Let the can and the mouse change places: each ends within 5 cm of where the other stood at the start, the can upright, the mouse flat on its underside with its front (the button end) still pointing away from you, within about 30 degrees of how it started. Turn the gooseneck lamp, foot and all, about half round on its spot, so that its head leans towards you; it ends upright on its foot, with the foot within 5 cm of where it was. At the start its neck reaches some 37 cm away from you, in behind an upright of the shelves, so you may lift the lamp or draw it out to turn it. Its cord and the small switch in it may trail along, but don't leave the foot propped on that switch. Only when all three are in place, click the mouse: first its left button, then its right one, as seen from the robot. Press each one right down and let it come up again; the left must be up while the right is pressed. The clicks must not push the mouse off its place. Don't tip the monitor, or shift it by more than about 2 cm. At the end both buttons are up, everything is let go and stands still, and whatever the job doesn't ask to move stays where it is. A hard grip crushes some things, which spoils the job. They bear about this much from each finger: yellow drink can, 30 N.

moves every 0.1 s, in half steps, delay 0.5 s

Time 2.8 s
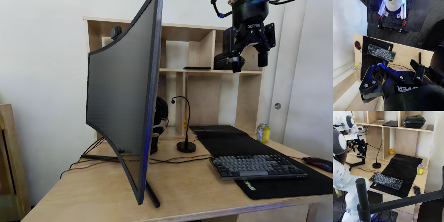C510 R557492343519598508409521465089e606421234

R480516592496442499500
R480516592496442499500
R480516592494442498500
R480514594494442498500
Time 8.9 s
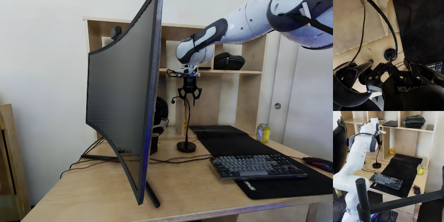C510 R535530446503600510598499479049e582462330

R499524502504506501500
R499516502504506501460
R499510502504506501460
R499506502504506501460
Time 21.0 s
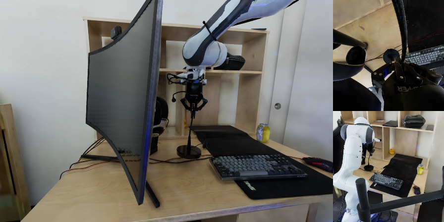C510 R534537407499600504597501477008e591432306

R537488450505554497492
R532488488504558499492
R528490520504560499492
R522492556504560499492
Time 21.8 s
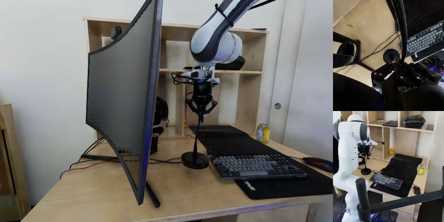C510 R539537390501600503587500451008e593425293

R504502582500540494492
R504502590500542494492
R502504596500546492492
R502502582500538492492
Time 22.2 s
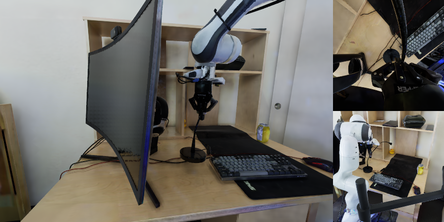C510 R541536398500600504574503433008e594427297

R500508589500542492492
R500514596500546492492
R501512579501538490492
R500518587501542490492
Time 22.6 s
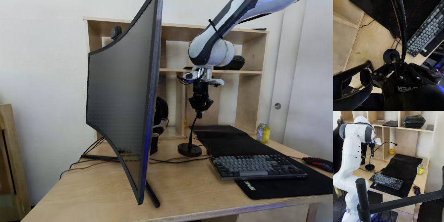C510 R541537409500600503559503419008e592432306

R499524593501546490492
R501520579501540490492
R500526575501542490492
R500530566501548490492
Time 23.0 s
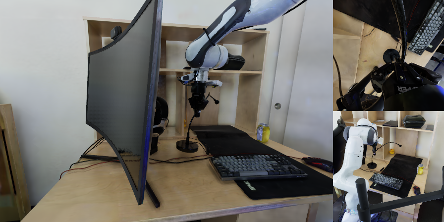C510 R541538421500600502540502408008e590440315

R498530543501556490492
R497530524500560492492
R495524505500560492492
R494514492500560494492
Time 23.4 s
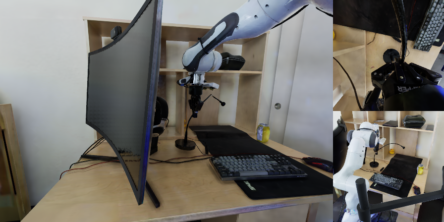C510 R540541430500600501525500403008e587448322

R493504488500562494492
R494498486500562494492
R497498482500562494492
R495498480498562493492
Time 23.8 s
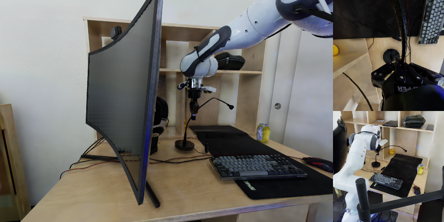C510 R540547436502600500500500400008e585456327

R496496476498562493492
R497496474498562493492
R495496474498562493492
R496496472498562493492
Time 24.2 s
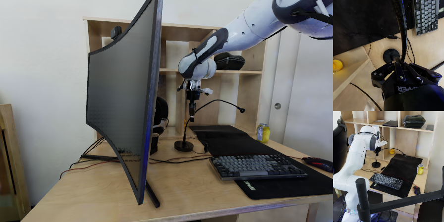C510 R538548435501600499472499404008e583457327

R496496472496562493492
R497498472496562493492
R497496472496562493492
R497498474496562493492
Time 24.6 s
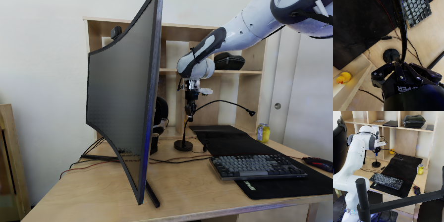C510 R535548433500600498443498418008e581457327

R496498476496562491492
R496498478496562491492
R495498480496562491492
R495496482496562493492
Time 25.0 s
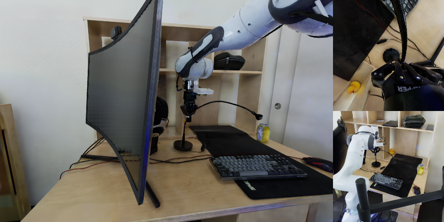C510 R532548432499600497425497434008e580457326

R494496486496562493492
R495498488496562493492
R494500492496562491492
R493502496498560491492
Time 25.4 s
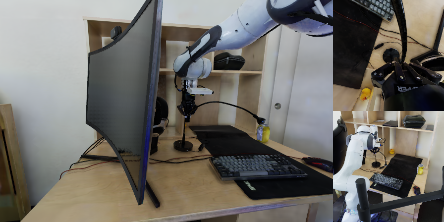C510 R529548430498600496408497461008e578457325

R496506499498550491492
R498508501498542491492
R501508502498528493492
R505508504498518493492
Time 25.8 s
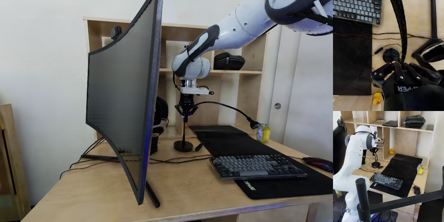C510 R527548429496600495401496486008e577457325

R506508500498512493492
R506508500498510493492
R507508498498508491492
R507508498498508491492
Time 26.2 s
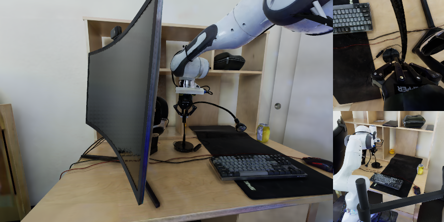C510 R525548429496600495400496507008e576457324

R507508498498506493492
R507506498500504494492
R509506498
R509506498
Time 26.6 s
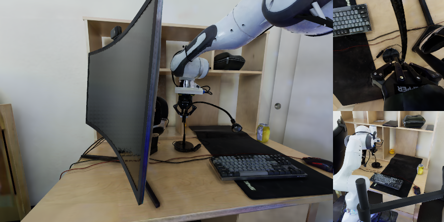C510 R525548430495600495401496511008e576458325

R509506498
R509506498
R509504498
R507504498
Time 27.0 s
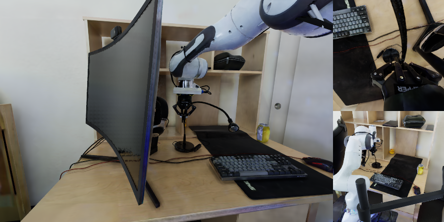C510 R525548430497600495401498514008e574458325

R507504498
R507504498501498498540
R507504498501498498540
R505504497500498500539
R497504495498500501530
R495504495498500501521
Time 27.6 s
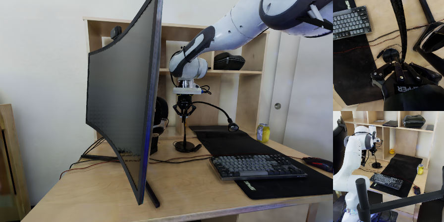C510 R525548429498600495401499515008e574458325

R495502495499500504512
R495502496
R494502498
R492500500
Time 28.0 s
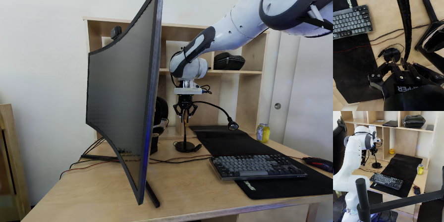C510 R527549430500600496401500514032e574458325

R494498500
R494498500
R496498501
hold
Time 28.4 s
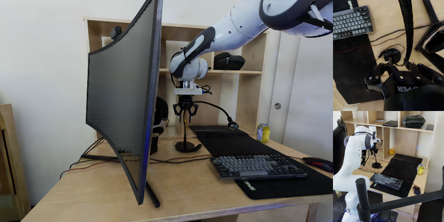C510 R527549429500600495401501514049e574458325

hold
R502470499
R506444500
R513402499
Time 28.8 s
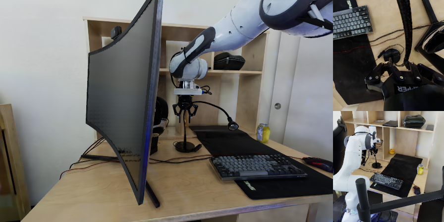C510 R526549429499600495401500514049e574458325

R519370497
R544384492499494498500
R566410487501490496500
R582444482501488496500
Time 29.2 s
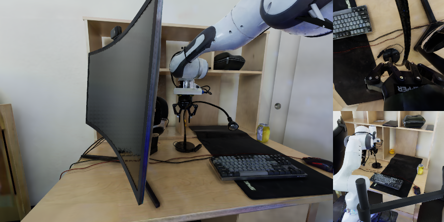C510 R526548430498600496401499515049e575457324

R597480473502486494500
R604500469504484493500
R608510470506484493500
R587510473506486493500
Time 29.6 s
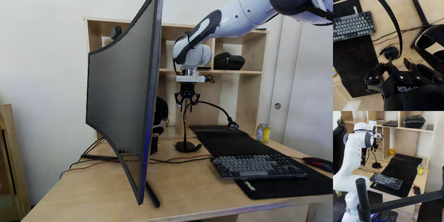C510 R529532430497600497401497515049e578452322

R587508473506486493500
R591506474508484492500
R601506474508484492500
R585502478508486494500
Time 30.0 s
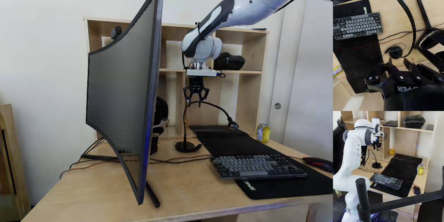C510 R541527428496600498401497510049e583444317

R589502477508486494540
R591502478508486494540
R600504478508484494538
R584502482508486494528
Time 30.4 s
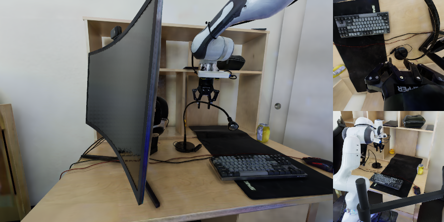C510 R554529424497600501400497504049e589437311

R586502483508486494520
R588502483510484494511
R597502482510484494500
R581500485508486494500
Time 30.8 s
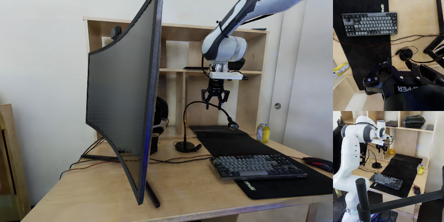C510 R566530421497600503400497499069e593432306

R583502484508486494500
R585504485507486496500
R594508485507484496500
R580506489507486496500
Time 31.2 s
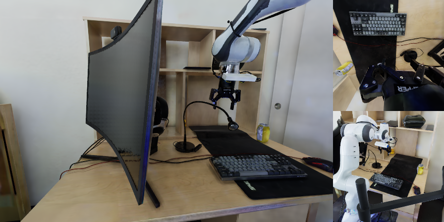C510 R576531419497600506400497495089e596429302

R580508489507486498500
R580510489509486498500
R587512487509484498500
R571508491506488500500
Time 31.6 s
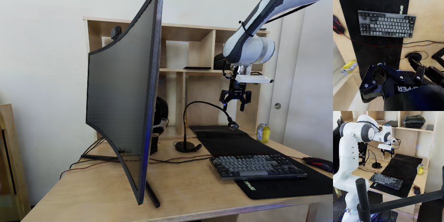C510 R588533416497600509401498489089e600426298

R574510490506488500500
R575514492508486500500
R584518490508486500500
R568514494508488502500
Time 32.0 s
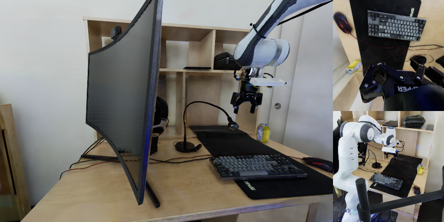C510 R601536412497599512401500483089e603424295

R573516493508488502500
R574518496508486500500
R583524492508486500500
R568518496506488500500
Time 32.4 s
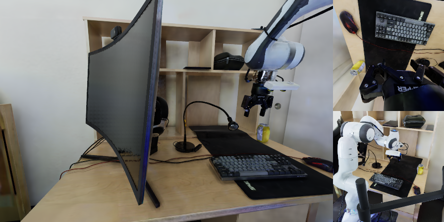C510 R611538410497599514402500479089e605424293

R571522497506488500500
R573526500506486500500
R583534501508486500500
R571530506506488500500
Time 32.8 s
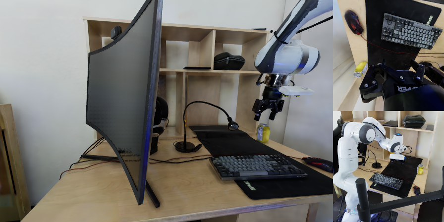C510 R623543407494598517403499474089e608424292

R575536507506488500500
R577538507507486498500
R586542506507486498500
R573536508507488498500
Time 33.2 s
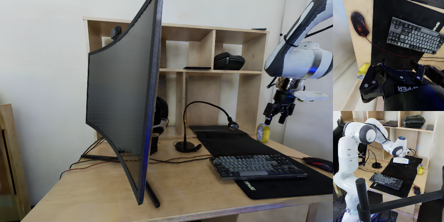C510 R633547403492598520405499470089e610424293

R574536509506488500500
R576538509506486500500
R585542509508484500500
R573534514506486500500
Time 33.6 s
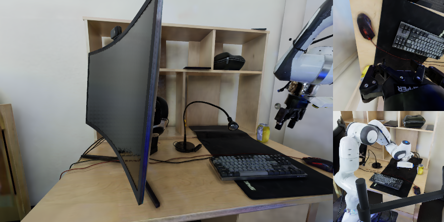C510 R641551401491597521406499466089e613425294

R576536517506486500500
R581538523506486500500
R589542523508486500500
R576536524508488500500
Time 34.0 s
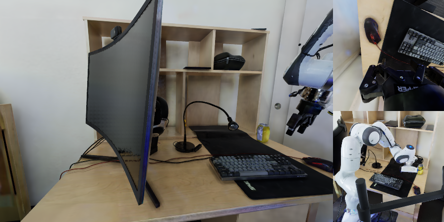C510 R652556398489597523407499462089e616426296

R576538524506488502500
R572534525506488502500
R567532527506486502500
R561530526506488502500
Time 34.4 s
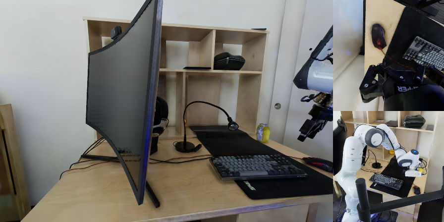C510 R663562394487596525409499457089e621429299

R553526525505488504500
R536518529505490504500
R531514530505490504500
R527512528503492503500
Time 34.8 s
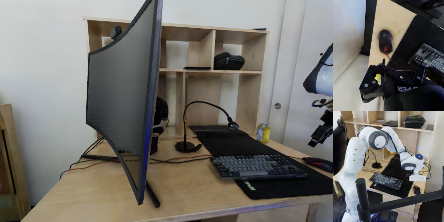C510 R671566392487596526411500455089e625431302

R527512528503492503500
R530512527503492503500
R530512525503492503500
R530512525503492503500
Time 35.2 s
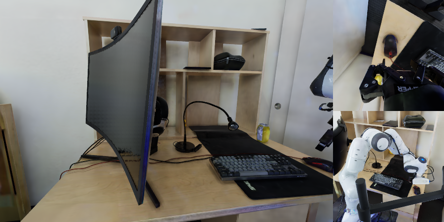C510 R678570391486595528412501453089e629434304

R528512525503492503500
R522510527503492503500
R517506528503494503500
R515504529503494503500
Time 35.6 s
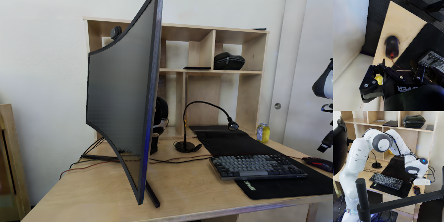C510 R680571391486595528413501451089e630435304

R513504529503494503500
R513504529503494503500
R513504529503494503500
R513502527
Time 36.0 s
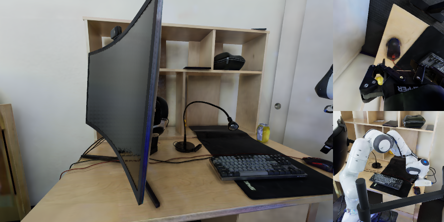C510 R682572391485595528413501451089e632436305

R512500522
R508498515
R504498507
R499496502
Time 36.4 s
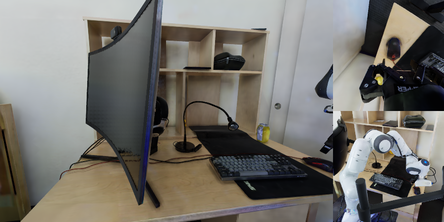C510 R682572392484595528414500450089e633437306

R499496498
R497496497
R497496495
R497496495
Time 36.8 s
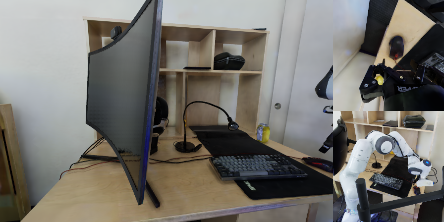C510 R684573394483594529414500448089e634438307

R497496495
R497496495
R497496495
R497496495
R497498495
R497498495
R497498495
R497498495
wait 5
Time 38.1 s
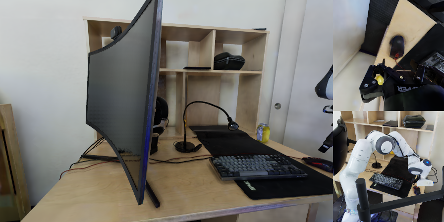C510 R684573395483594529414501448089e634438307

hold
R502528501
R500554500500498500500
R500582500
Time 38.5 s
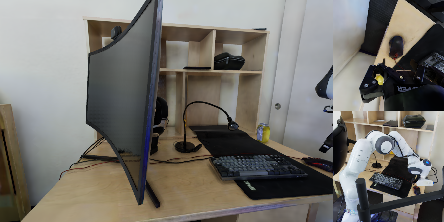C510 R683573394483594529414500448089e634438307

R505600504
R509588507
R512576510
R514564516
R517548521
R517538521
R517528521
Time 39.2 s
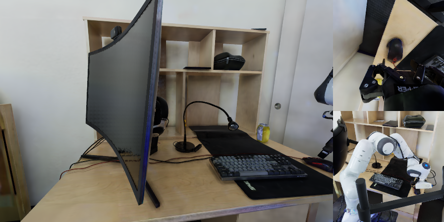C510 R681582392481594528415499448089e636441309

R517522521
R515516521
R515516519
R515516519501500498460
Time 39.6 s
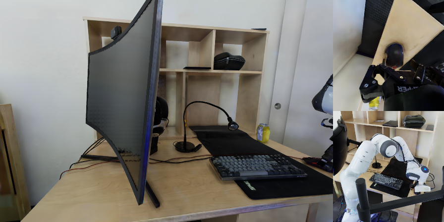C510 R681588391481594528415499448089e638445312

R514516516501500498460
R513516514501500498460
R510514509501500498460
R505506504500500500460
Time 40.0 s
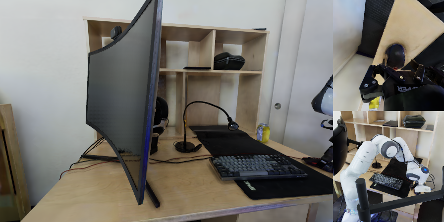C510 R681589392481594528415499448089e639446313

R503504503500500500460
R503504503500500500460
R502504501
R500504500
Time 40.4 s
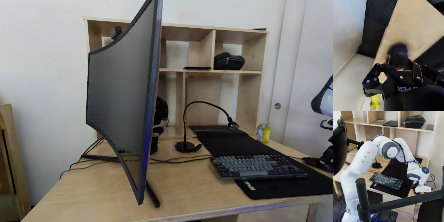C510 R683590393482594529415500448069e639447313

R500504500
R500504500
R500486500
R500468500
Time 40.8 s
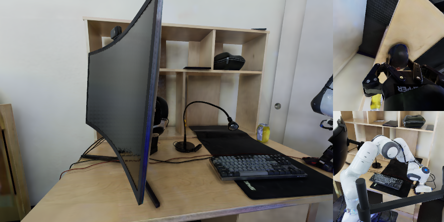C510 R683590394482594529415500448069e639447313

R500456500
R499446498
R497448495
R494456490
R492464485
R490472483
R490474483
R490474483
R490476485
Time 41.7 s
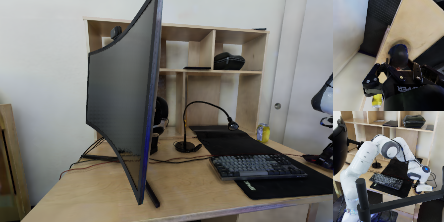C510 R684587396483594530415501448069e639446313

R491482487
R491490489
R493498494
R497502497
